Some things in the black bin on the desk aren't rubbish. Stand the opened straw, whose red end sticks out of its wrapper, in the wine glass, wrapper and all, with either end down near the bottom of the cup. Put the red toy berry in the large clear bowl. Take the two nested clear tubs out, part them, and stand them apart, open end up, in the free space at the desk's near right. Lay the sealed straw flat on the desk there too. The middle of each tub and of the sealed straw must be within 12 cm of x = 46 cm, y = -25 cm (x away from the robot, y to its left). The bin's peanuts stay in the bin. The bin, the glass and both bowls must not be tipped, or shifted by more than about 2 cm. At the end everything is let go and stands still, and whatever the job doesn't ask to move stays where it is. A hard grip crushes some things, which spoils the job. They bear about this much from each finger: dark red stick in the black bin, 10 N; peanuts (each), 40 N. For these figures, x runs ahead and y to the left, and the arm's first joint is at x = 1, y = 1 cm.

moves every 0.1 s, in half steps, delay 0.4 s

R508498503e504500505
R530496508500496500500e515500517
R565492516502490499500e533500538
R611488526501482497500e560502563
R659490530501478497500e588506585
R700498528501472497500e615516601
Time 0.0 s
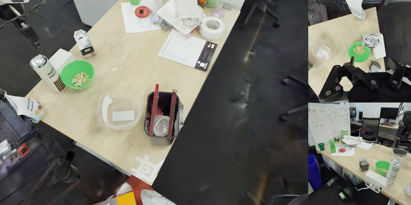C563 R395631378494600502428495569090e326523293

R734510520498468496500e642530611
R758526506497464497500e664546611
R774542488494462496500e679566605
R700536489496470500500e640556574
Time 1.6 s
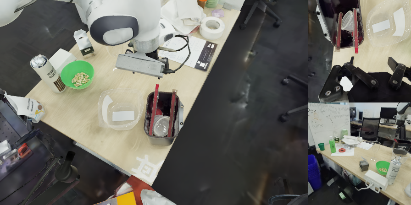C563 R499654353501600501403500524090e388553316

R507490501
R504492500
R504494498
R504496498
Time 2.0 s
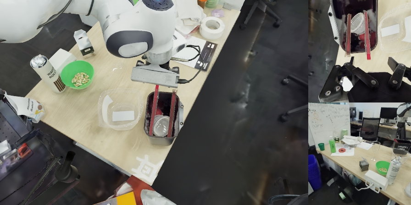C563 R505657351501600501402501520090e393559315

R504500498
hold
hold
hold
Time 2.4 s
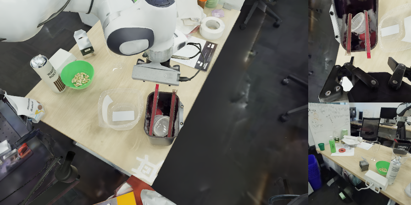C563 R505656351500600500402500519090e393560315

hold
hold
hold
hold
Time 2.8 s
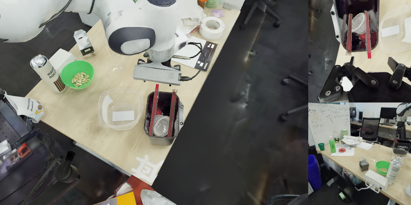C563 R505656351500600500402500518090e394561315

R499514503500500500460
R499530507500498500460
R498544510500498500460
R499554512500498500460
R501550513501500497464
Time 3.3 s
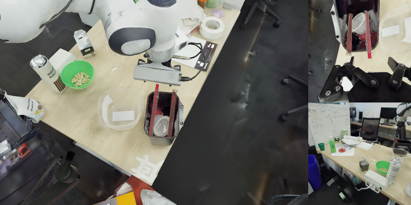C563 R505656351500600500402500518088e394561315

R506544513500500496475
R505530511500500496486
R506520508
R505510506
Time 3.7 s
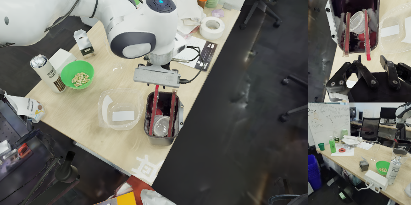C563 R504664352498600500402498517039e395563316

R507506506
R507504506
R507504506
R507504506
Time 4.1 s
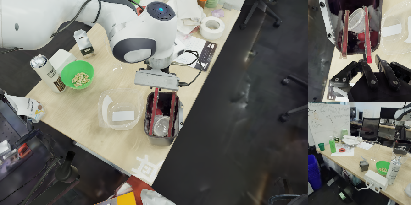C563 R504667353498600500402498517030e396565316

R507504506
R503504503500500496470
R501504502499500498470
R499502498499502498473
R497502495497502499484
R497500495497502499494
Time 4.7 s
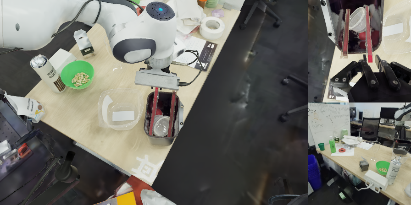C563 R505667354499600500401499517021e396565317

R496500495498502501494
R497498497500502500494
R497496497
R497496499
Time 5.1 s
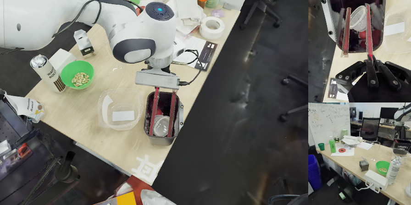C563 R505667354500600500401500517006e396565317

R496496500
R496496500
R496474500
R496454500
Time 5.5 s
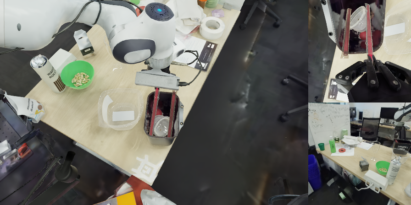C563 R505668353500600500401500517006e396565317

R497418499
R495392498
R493372499
R495362498
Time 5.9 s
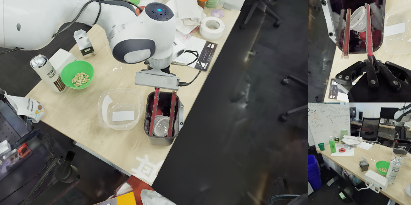C563 R506665354501600500402501517006e395563317

R497362499
R502366499
R503384501
R504402500
